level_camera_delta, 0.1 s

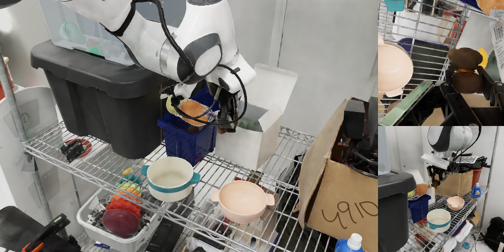R 111 480 744, 23 95 22, 22 -28 94, 40. Camera 672, 0 55 83, 100 0 0

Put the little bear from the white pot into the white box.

R529494536506514490461
